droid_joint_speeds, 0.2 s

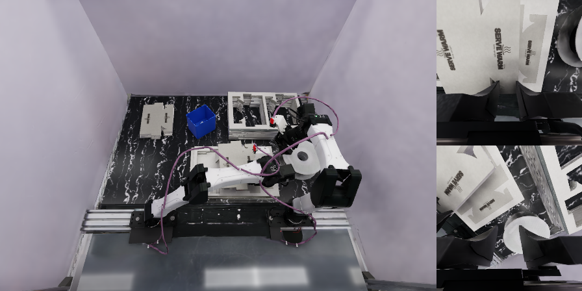R joints -3 83 73 -67 -25 -57, 285 -275 168, 24 40 -88, 85 -53 -1, 55. L joints -80 139 136 -84 -36 -80, 157 -145 115, 58 5 -81, 6 -100 -2, 38. Camera -191 35 956, 52 -2 -85, 0 -100 2

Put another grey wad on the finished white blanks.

[0.00, 0.00, 0.00, 0.00, 0.00, 0.00, 0.39, 0.01, -0.02, -0.03, 0.03, 0.00, 0.01, 1.00]
